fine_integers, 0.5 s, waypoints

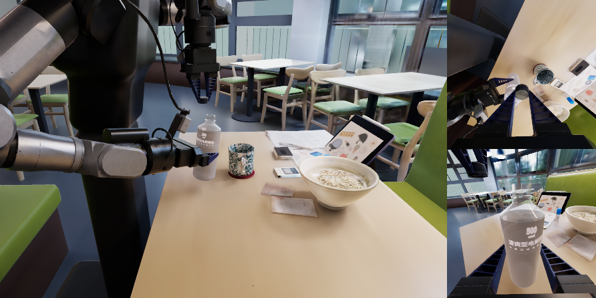R 227 -36 131, 66 73 -17, 74 -67 -5, 66. L 214 50 265, -1 -1 -100, 82 57 -1, 30. Camera 254 -821 468, 2 92 -39, 100 -3 0
22725,-3626,13132,-18953,-7845,-15615,6628,21413,5025,26528,-14499,-27850,243,3032

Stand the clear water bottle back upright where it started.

22493,-4115,8818,-17564,-7364,-17600,2540,22108,-4331,22681,-14518,-27882,101,0
